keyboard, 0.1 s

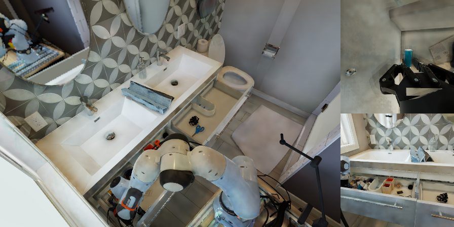R -166 1283 279, 34 90 -26, -71 43 55, 32. Camera 1043, 0 76 65, 100 0 0

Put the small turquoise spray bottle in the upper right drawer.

> x4
